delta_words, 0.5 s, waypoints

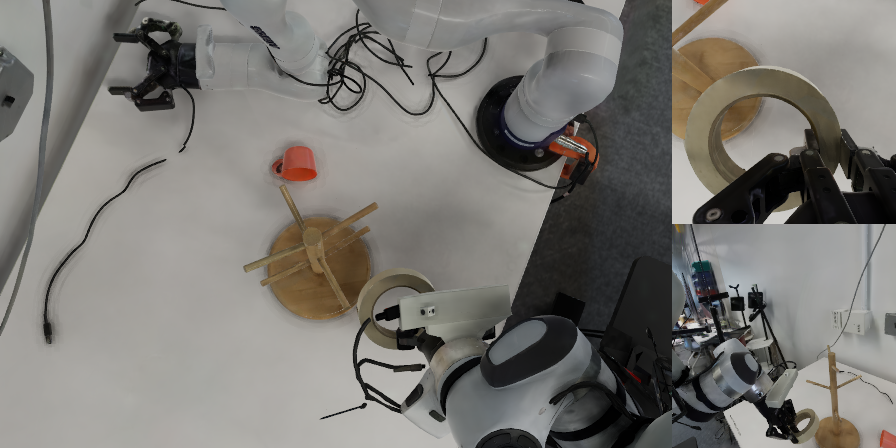R 136 1110 62, -11 87 48, 99 5 12, 20. Camera 1252, 0 99 16, 100 0 0

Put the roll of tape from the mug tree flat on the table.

R right 32 down 66 away 75 tipnear 25 cw 9 tipright 3 close 20
